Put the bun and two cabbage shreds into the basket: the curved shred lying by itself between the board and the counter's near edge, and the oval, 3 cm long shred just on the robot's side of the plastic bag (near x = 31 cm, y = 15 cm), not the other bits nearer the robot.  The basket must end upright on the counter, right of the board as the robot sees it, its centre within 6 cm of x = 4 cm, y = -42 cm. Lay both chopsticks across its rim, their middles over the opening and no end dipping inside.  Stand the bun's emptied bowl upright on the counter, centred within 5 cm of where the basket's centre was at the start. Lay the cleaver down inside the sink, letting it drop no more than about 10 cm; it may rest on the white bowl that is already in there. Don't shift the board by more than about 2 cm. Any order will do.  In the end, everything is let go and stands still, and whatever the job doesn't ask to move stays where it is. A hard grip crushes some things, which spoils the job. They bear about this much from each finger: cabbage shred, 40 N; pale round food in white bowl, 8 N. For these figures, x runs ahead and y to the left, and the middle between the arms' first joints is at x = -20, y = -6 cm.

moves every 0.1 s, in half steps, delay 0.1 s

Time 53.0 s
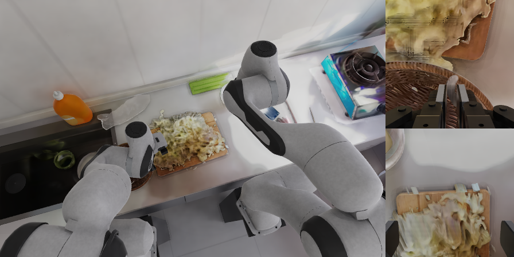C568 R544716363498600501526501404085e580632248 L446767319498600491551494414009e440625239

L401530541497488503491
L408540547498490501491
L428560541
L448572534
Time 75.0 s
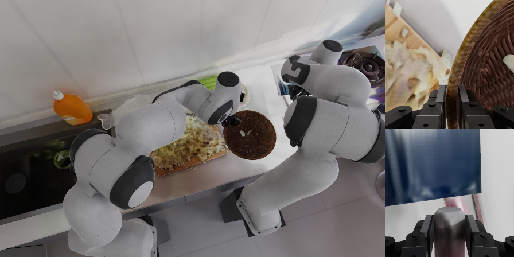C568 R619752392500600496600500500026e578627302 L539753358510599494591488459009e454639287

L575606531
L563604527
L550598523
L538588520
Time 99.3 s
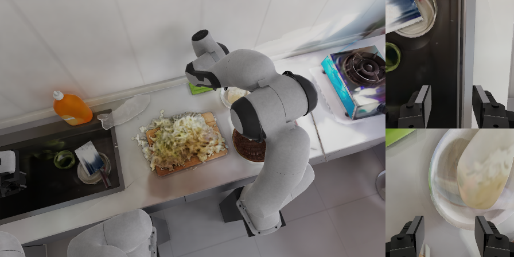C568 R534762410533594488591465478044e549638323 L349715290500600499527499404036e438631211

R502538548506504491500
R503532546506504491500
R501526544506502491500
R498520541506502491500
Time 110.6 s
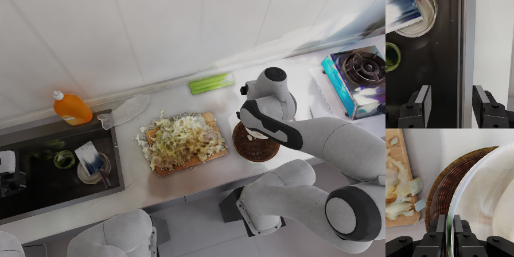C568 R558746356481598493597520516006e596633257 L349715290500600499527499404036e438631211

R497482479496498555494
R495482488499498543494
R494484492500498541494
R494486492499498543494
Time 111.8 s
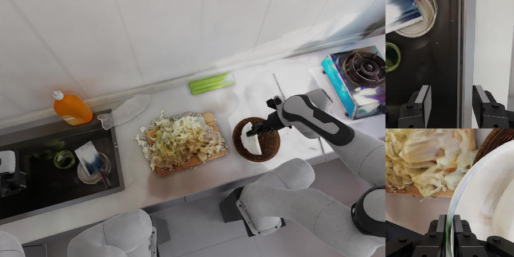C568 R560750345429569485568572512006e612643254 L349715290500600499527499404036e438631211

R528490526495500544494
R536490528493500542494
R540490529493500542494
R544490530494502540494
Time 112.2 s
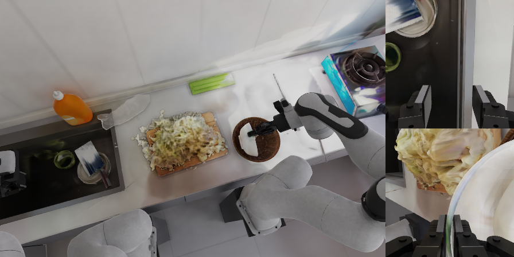C568 R563749345414549482548587508006e621647260 L349715290500600499527499404036e438631211

R546490530494502540494
R548488531494504540494
R545488532496504538494
R541486533499506535494
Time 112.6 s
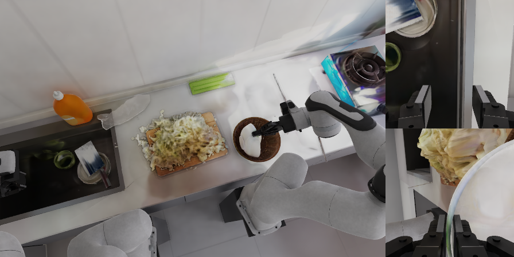C568 R567750345409535479535594504006e627650267 L349715290500600499527499404036e438631211

R534482536502506533494
R526480536503506530494
R525480533503508530494
R525482533503508530494
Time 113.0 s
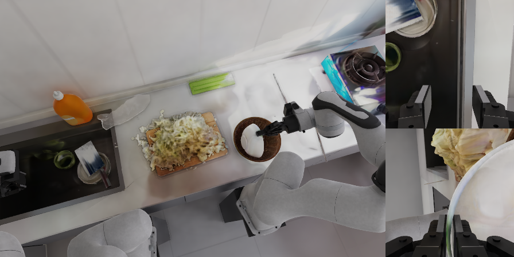C568 R571750346405524478525597502006e633656270 L349715290500600499527499404036e438631211

R527486532501508529494
R525486531502506523494
R521486530504506517494
R517486529505506512494
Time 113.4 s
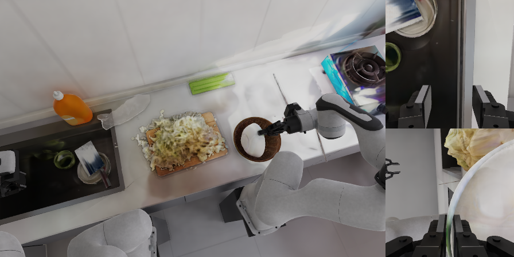C568 R572750347403515479516599501006e637661270 L349715290500600499527499404036e438631211

R514488524504506509494
R515490522504506507494
R515490522504506507494
R513490522504506507494
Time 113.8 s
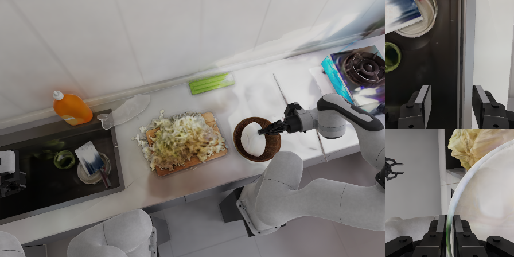C568 R573749348403515480515599501006e638662271 L349715290500600499527499404036e438631211

R510492517503504505494
R504496509
R499498504
hold
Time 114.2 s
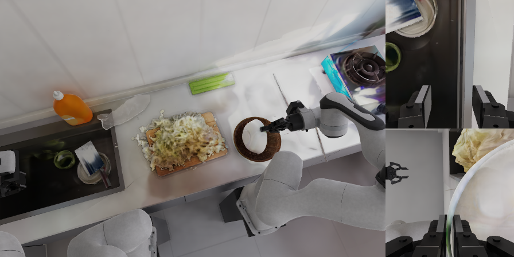C568 R574748351403513482512599502006e638663271 L349715290500600499527499404036e438631211

hold
hold
hold
R495486497
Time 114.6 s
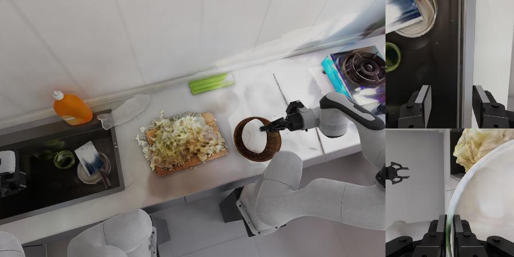C568 R574748351403512481512599502006e638663271 L349715290500600499527499404036e438631211

R491472496500500502494
R471434491501500490494
R454402486504500476494
R439400480503502464494
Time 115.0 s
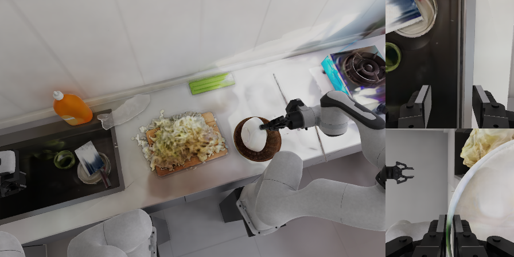C568 R572740353402511482511599506006e635660267 L349715290500600499527499404036e438631211

R432420468498504452494
R418466465494508445494
R408502470492512442494
R401522477492514444494
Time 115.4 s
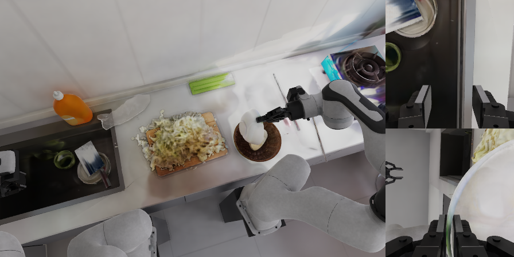C568 R560724350408535484533594511006e621650254 L349715290500600499527499404036e438631211

R399528482493516447494
R400524489494516449494
R401516493496518450494
R401508493500518452494
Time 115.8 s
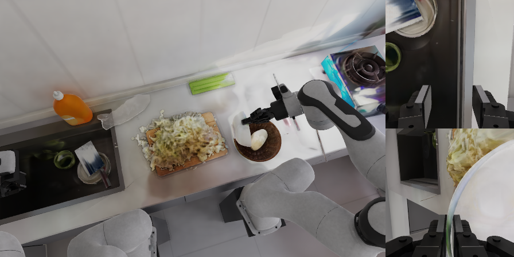C568 R545726349419557486557582508006e611645247 L349715290500600499527499404036e438631211

R403502494504520453494
R404500494505520456494
R406500495505520456494
R404502494505518456494
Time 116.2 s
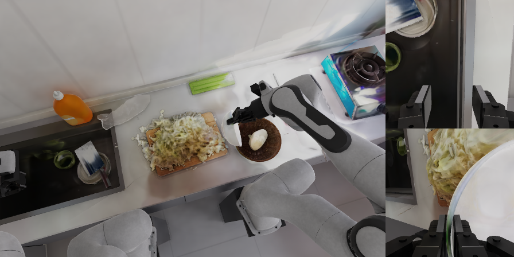C568 R530723348433574492574567506006e608644244 L349715290500600499527499404036e438631211

R403502498506518454494
R402508498505516456494e455458530
R403514498503516455494
R409526500501516457494
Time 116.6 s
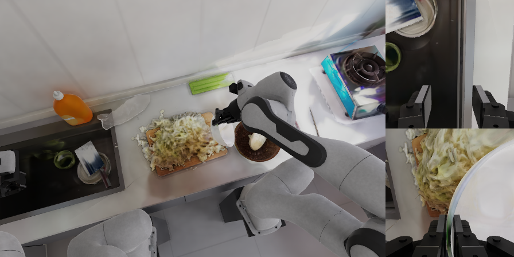C568 R517721346447585497585553504006e604642245 L349715290500600499527499404036e438631211

R410538506497518456494
R407544509494518457494
R402548510494518459494
R399550509494516459494
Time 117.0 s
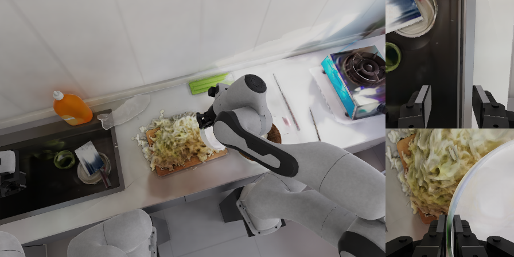C568 R503723343466594500594534496006e594635251 L349715290500600499527499404036e438631211

R398550511494516459494
R400550512494516459494
R402550512496516458494
R404550513496514458494
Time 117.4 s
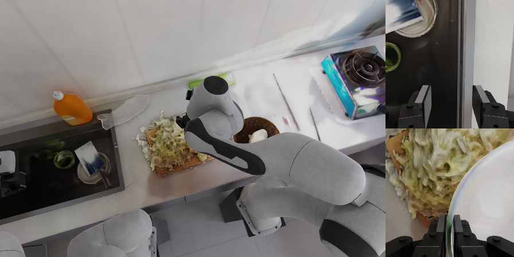C568 R488727340481598500598518488006e581628261 L349715290500600499527499404036e438631211

R406550511494514457494
R408550512494514457494
R408550512494516457494
R404550511494516459494
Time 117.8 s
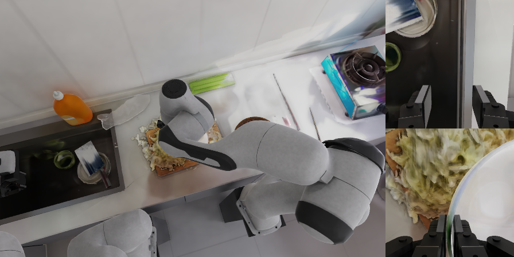C568 R476730338497600499598503483006e568625272 L349715290500600499527499404036e438631211

R402552510493516461494
R401552510495516464494
R401554510493516469494
R400558505494518474494
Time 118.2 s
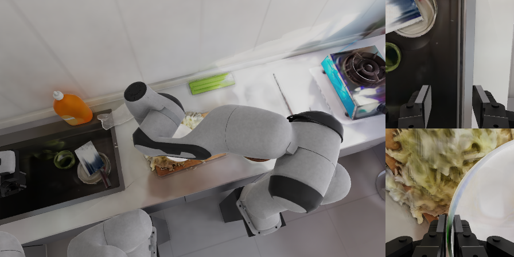C568 R463733336513599496596487475006e555626287 L349715290500600499527499404036e438631211

R399560501494518476494
R399560499495518478494
R398560495495518478494
R398560497495518478494
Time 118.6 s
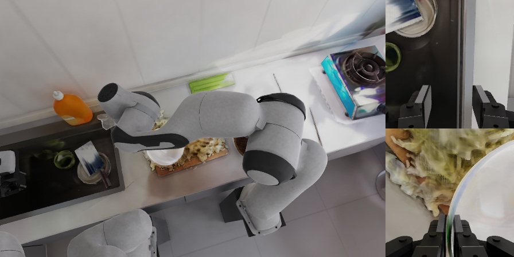C568 R449737334520597490592478468006e542632300 L349715290500600499527499404036e438631211

R400562497497518479494
R399564499497518481494
R399566501497518481494
R402572502499518481494
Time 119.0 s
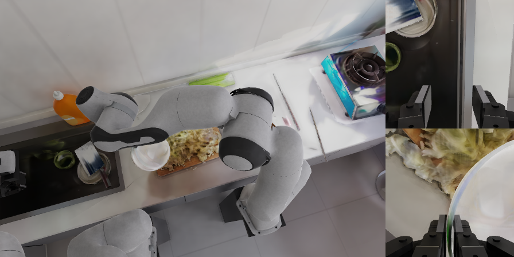C568 R435741330526595484587470462006e528641309 L349715290500600499527499404036e438631211

R404580502501516482494
R409584501502514484494
R419598502502510486494
R427608504503508488494
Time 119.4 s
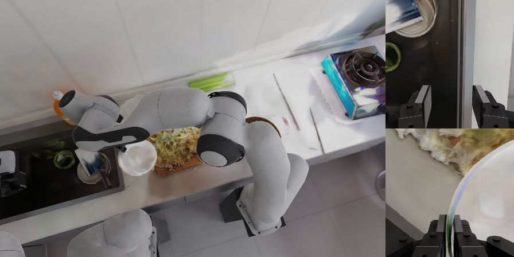C568 R421749327530593480583464457006e515655314 L349715290500600499527499404036e438631211

R434614506504506491494
R445620506506504491494
R455620507506504491494
R463614507506504493494
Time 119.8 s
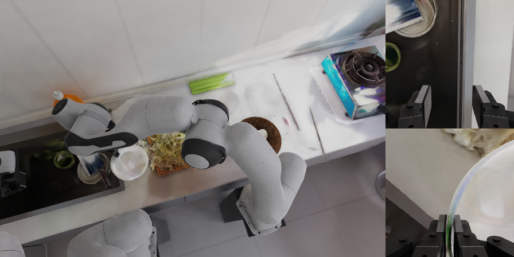C568 R413762326531593479582463457006e506667314 L349715290500600499527499404036e438631211

R473598510508504494494
R480586513507502496494
R488578515507502496494
R492572516507502496494
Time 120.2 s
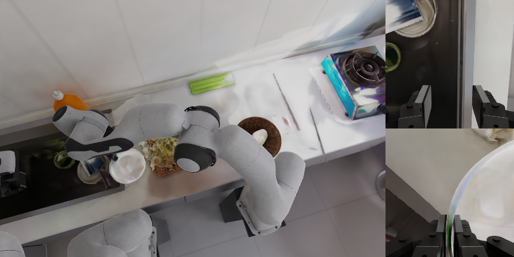C568 R410770325532592478581461456006e502674314 L349715290500600499527499404036e438631211

R494568517509502496494
R496564516509502496494
R497562514509502498494
R497560514509502498494
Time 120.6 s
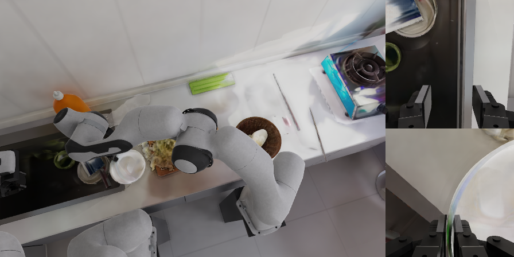C568 R410773325532592478581461456006e501677314 L349715290500600499527499404036e438631211

R498560514509502498494
R498560514509502498494
R498556514509502498494
R498552514509502498494
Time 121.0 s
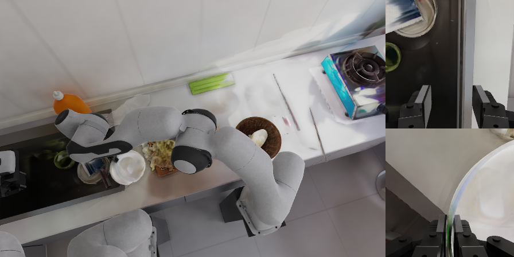C568 R409776325532592478581461456006e500678314 L349715290500600499527499404036e438631211

R500548515507502498494
R500544515507502496494
R499540510507502498494
R499528506
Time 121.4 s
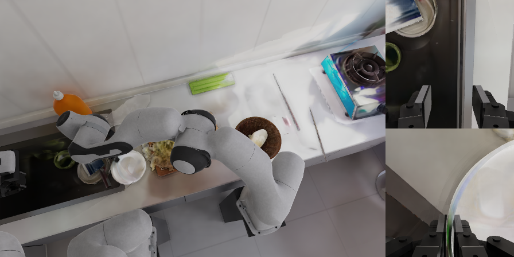C568 R410781327533592481580462455006e499680314 L349715290500600499527499404036e438631211

R497514503
hold
hold
hold
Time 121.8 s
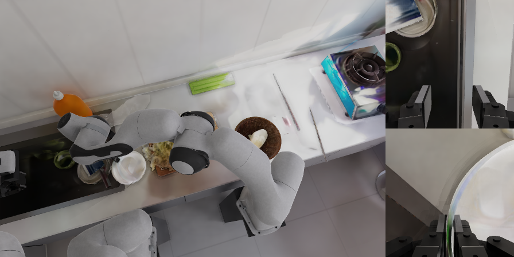C568 R409781327533593481580462454006e499682314 L349715290500600499527499404036e438631211

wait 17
R502500499500498500530
R502500499500498500530
R502500499500498500530
R502498499498500500519
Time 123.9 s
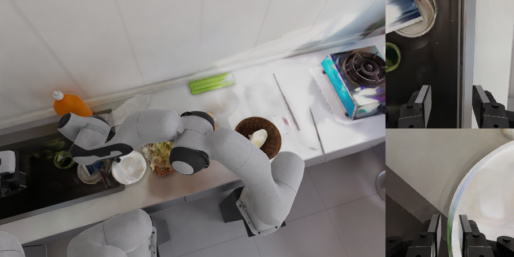C568 R409782327533593482580462454032e499682314 L349715290500600499527499404036e438631211

R503498497498500500508
hold
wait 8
R496484501
R491472504
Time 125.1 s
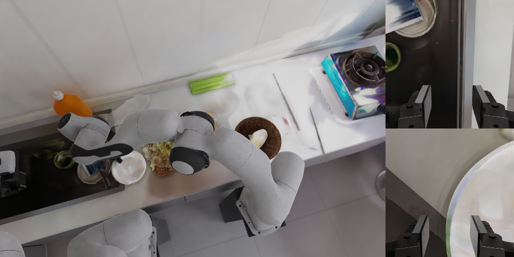C568 R409781327533592482580462454036e499681314 L349715290500600499527499404036e438631211

R491432510500496502500
R492396516499494504500
R516374517500488508500
R544366515501484513500
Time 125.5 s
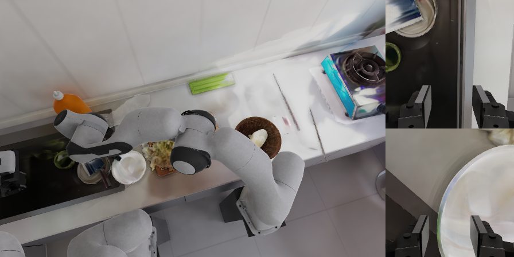C568 R409770329533593484582463456036e502675314 L349715290500600499527499404036e438631211

R581380515500482515500
R610398516498482514500
R621438521499484512500
R620470524499488512500
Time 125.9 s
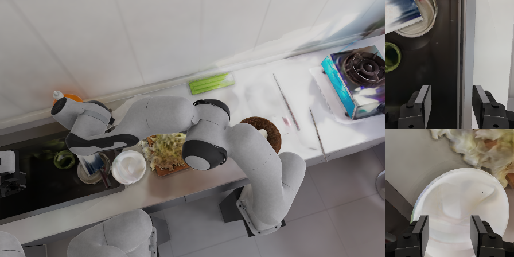C568 R420752333529595487587468463036e512658313 L349715290500600499527499404036e438631211

R611494524499490512500
R599506523499490512500
R593506524499490512500
R587502524499490512500
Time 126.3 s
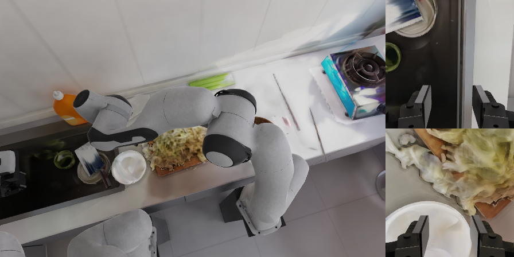C568 R437751338528595489590470467036e525644311 L349715290500600499527499404036e438631211

R584498526501490513500
R581494529501490513500
R581492531500490515500
R581492531500490515500
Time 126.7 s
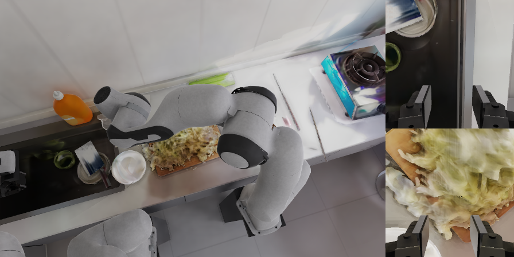C568 R453752344525596490592473472036e536636307 L349715290500600499527499404036e438631211

R580490533500490515500
R578490532502490515500
R576490534502490515500
R576490534502490515500
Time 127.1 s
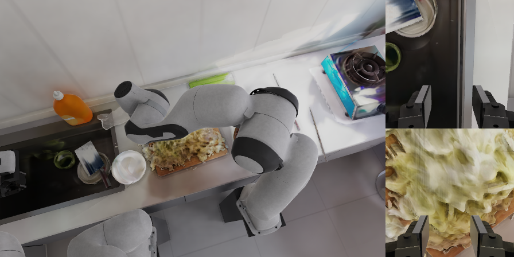C568 R468752349523597492594476476036e544631303 L349715290500600499527499404036e438631211

R574490533502490515500
R574490535502488515500
R574490535502488515500
R572488535502488515500
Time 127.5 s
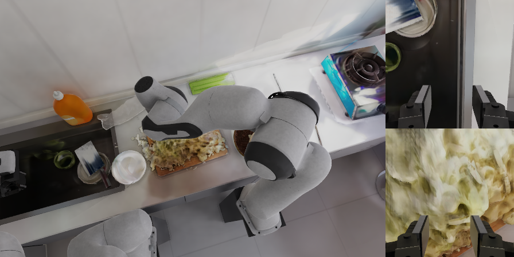C568 R482752355520598493596479481036e551628298 L349715290500600499527499404036e438631211

R571488537502490515500
R571488537502490515500
R569488538504490516500
R569488536505490514500
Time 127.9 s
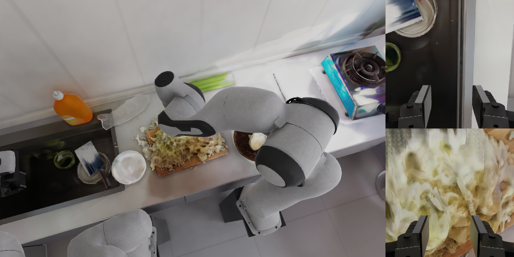C568 R494752359517598493597482484036e557626293 L349715290500600499527499404036e438631211

R572490535505490514500
R570490532505490514500
R574492527505490514500
R575494521503492511500
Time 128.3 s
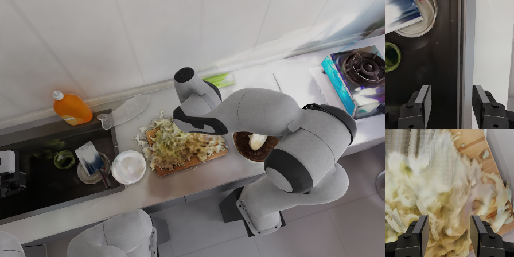C568 R508752363515599494598485488036e562625289 L349715290500600499527499404036e438631211

R576494517503494511500
R577496515506494510500
R576496517506494510500e524498456
R578496518506492510500e522500456
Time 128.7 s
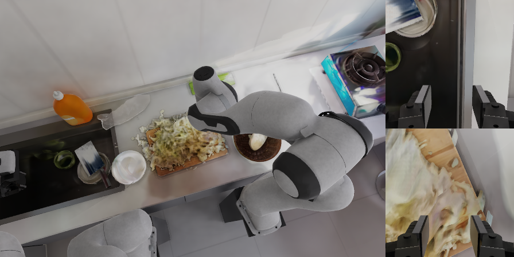C568 R524753364513599494599487490036e567624283 L349715290500600499527499404036e438631211

R579494520508492508500
R579494520508494508500
R577494522508494508500
R581494523508494508500
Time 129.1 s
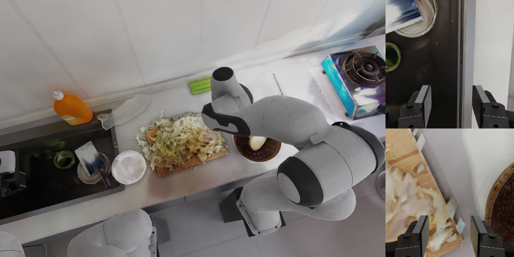C568 R538755364510599494599489491036e570624279 L349715290500600499527499404036e438631211

R584494526509492506500
R588494529509492504500
R590494529510492502500
R592494530510492502500
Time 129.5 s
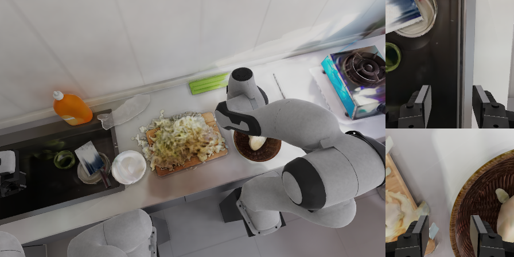C568 R552756365508599494599492492036e573625276 L349715290500600499527499404036e438631211

R592494530510490502500
R593494530510490502500
R595494533510490502500
R597494533510492501500
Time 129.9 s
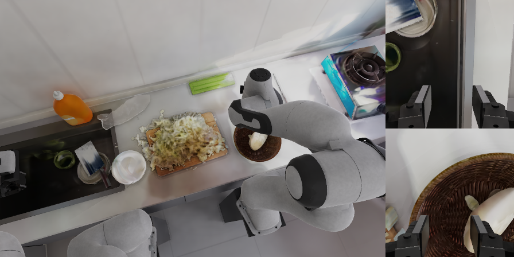C568 R564758365506600494600494494036e574625275 L349715290500600499527499404036e438631211

R599494534508492500500
R599494534508492500500
R601496534508492500500
R603498535508492500500
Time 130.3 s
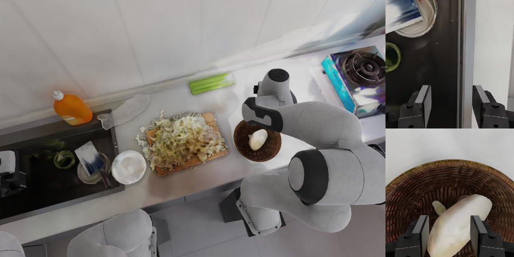C568 R578758366504600495600496496036e576625274 L349715290500600499527499404036e438631211

R607500535507492498500
R608502538507492498500
R611504541505492497500
R617506544503492495500
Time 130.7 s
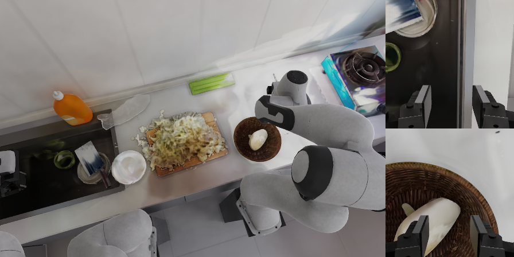C568 R593759366500600498600499497036e578625275 L349715290500600499527499404036e438631211

R622508548501492494500
R626510549502492492500
R628512547502492492500
R628514547500494494500
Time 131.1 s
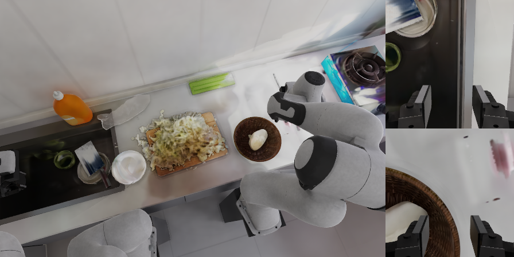C568 R607759367500600499600500500036e580625279 L349715290500600499527499404036e438631211

R629514545500494494500
R628514547499494496500
R628512547501494494500
R630514548501494494500
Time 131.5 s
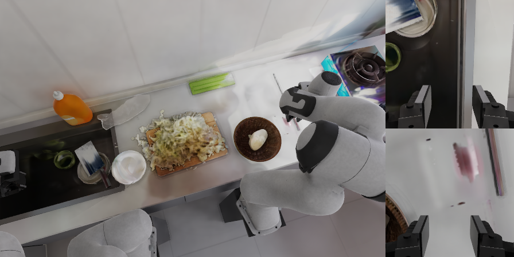C568 R619761368499600499600501502036e581625285 L349715290500600499527499404036e438631211

R631514546500494494500
R633514544500494494500
R633518544500494494500
R636520543498494493500
